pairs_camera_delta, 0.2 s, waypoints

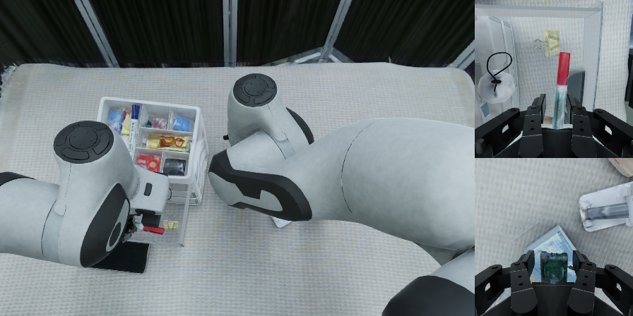R 22 9 847, -2 36 93, 23 91 -34, 48. L -216 126 714, -9 45 89, -10 88 -46, 27. Camera 884, 1 -36 -93

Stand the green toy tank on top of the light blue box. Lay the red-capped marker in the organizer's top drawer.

R: position x=+1 y=+2 z=-2 rotation rx=-0.1 ry=+0.1 rz=+0.1 grip=+4 | L: position x=-1 y=+2 z=-2 rotation rx=+0.0 ry=+0.2 rz=+0.4 grip=-1
